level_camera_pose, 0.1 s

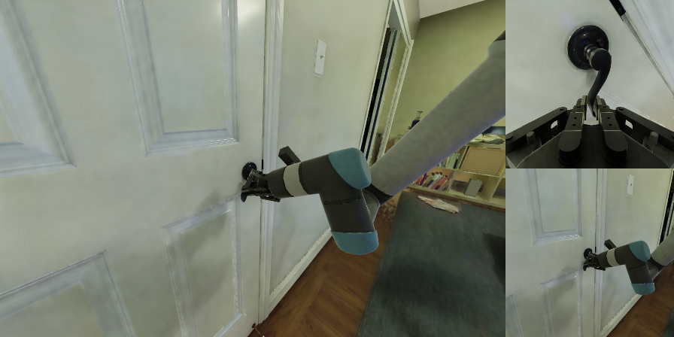R -12 218 447, -69 44 58, 66 71 24, 12. Camera 317, 0 32 95, 100 0 0
R497555362431544558566571524012

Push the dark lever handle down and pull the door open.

R502555355433544560566572521000
